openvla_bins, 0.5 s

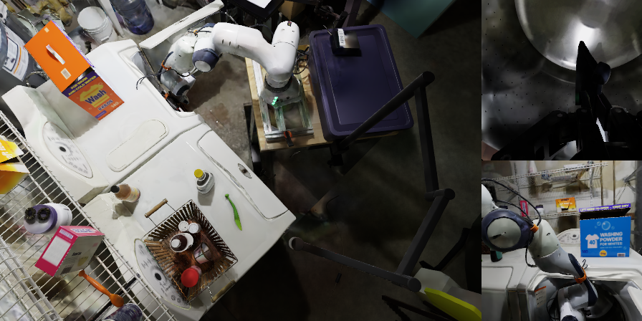R -507 -278 1626, -64 65 41, -74 -67 -10, 8. Camera 1192, 0 -25 -97

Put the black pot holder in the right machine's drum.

140 157 154 132 137 123 1
